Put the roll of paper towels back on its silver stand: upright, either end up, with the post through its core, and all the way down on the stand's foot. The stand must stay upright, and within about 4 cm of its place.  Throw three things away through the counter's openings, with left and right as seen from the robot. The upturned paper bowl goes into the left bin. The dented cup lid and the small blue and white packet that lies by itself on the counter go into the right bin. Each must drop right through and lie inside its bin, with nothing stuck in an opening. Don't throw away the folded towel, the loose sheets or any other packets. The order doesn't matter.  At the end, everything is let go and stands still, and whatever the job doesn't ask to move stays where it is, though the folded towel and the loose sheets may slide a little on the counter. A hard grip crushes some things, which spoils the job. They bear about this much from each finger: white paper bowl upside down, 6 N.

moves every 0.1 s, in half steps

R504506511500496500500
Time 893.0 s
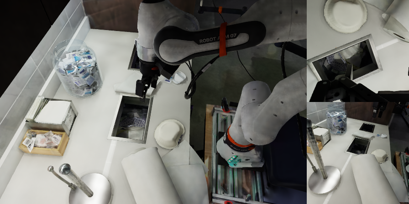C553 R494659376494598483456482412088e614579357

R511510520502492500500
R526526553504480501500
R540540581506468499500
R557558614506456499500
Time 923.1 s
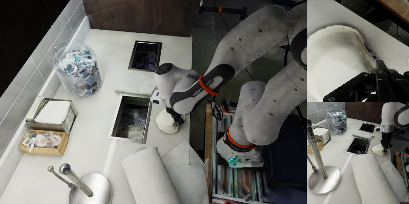C553 R530721382522597489541480411000e598576364

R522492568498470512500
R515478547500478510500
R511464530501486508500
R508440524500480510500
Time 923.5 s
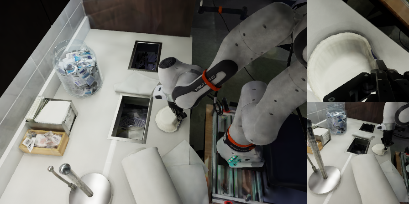C553 R532719387521597490549481415000e602577364

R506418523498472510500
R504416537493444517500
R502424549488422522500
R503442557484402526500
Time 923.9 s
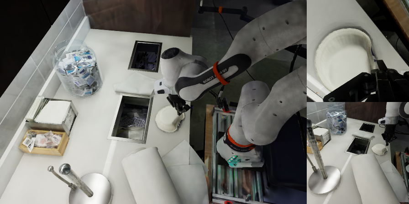C553 R532709390517598491570481432000e613579363

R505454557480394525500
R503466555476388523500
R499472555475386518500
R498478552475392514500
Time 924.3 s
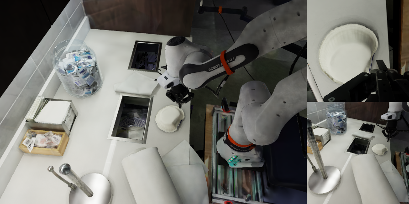C553 R532705397513598486597485480000e619581367

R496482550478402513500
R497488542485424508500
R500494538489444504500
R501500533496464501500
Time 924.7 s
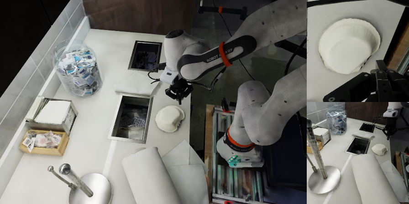C553 R531702400513597481598489516000e619581371

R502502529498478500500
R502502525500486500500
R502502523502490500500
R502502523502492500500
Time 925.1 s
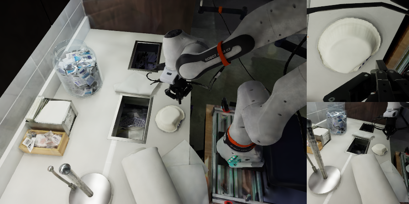C553 R531703401514597482597490521000e618581372

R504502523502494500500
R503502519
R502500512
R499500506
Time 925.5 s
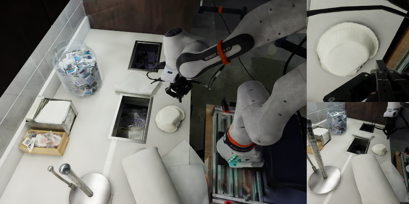C553 R532703404515597482597490523000e618581372

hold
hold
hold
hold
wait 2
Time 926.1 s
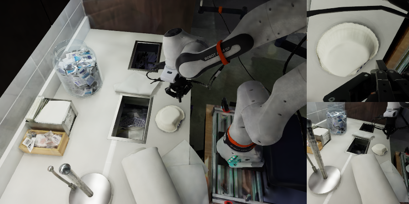C553 R532703404515597483597489523000e618581373

R497502491500500500540
R495506483502498500540
R485512465504494501540
R480520448506492499540
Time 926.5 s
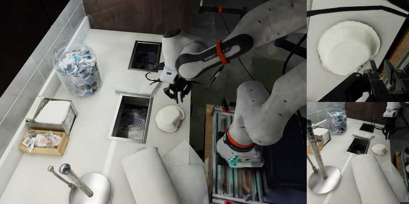C553 R531703402515597483596489526023e617581373

R474526435508492499540
R471532429510492502540
R471534427510494502540
R471534425510494502540
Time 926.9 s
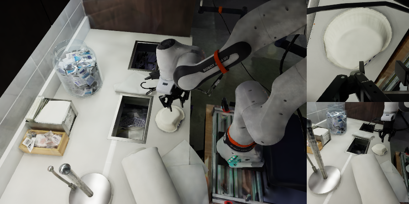C553 R527706393517598488594487532057e614580373

R473534425510494502534
R471534425508494503526
R473536427508496503517
R475538429506498503509
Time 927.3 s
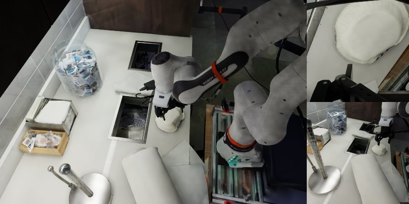C553 R522709384518598494591485538087e609579373

R483550443
R489562456502502502500
R494574471
R499582480500506502500
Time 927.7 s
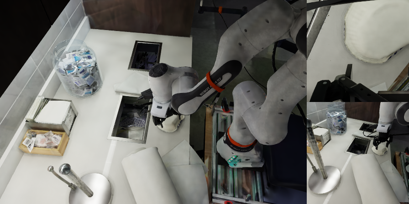C553 R520717380518598497590485540087e601578372

R501572482500508502500
R502560486498508502500
R502540488498508502500
R502524488496506501500
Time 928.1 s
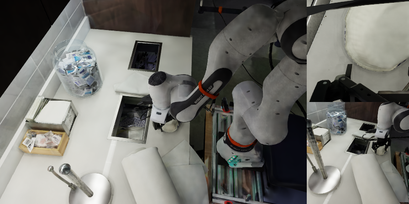C553 R521724379519598498591484539087e592577370

R509512491495506503500
R517504495495506505500
R534498501493504505500
R551494508493502505500
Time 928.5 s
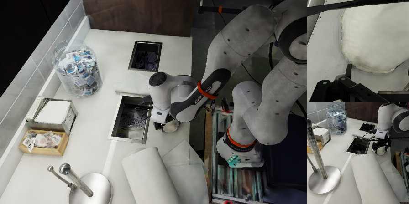C553 R522725380520598498591483538087e592577370

R566490518491496505500
R575486524489492504500
R576484530485490506500
R574484532485488506500
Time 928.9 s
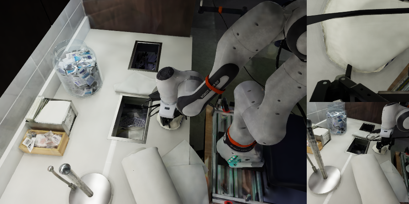C553 R531725386521598495589483543087e600577372

R569486535485488508500
R565488537485488508500
R561490540485488508500
R556490541485488508500
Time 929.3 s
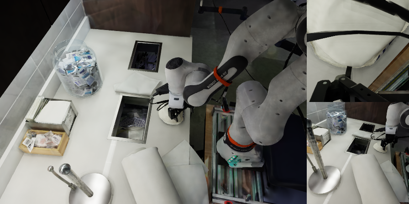C553 R540724395521597491586486549087e608579373

R550492544485488508500e569518509
R545494548484488510500e559516509
R536492552486488510500
R531490558486488510500
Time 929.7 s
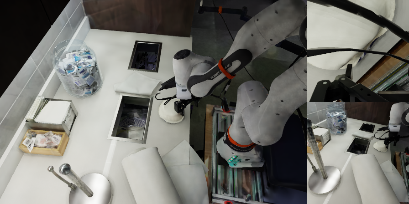C553 R546724403519597486583492555087e614580375

R519456546491492507500
R511424532493496505500e600534497
R480406527499516504500e587530498
R452400525503536505500
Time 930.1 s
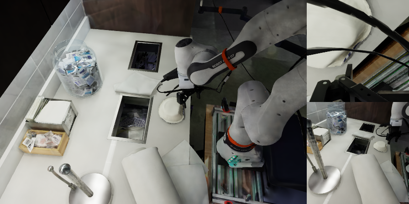C553 R548715411520597483583492555087e619582375

R427410525506556503500
R414424521506568499500
R425444512505560497500
R440462507503548494500
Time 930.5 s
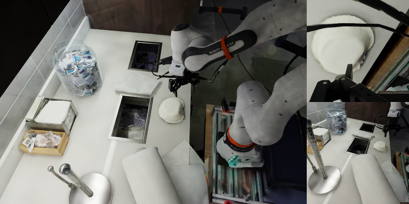C553 R537704415513598482595493530087e621582376

R465482501501532494500
R481492495499520496500
R489496490498514498500
R492496487498510498500
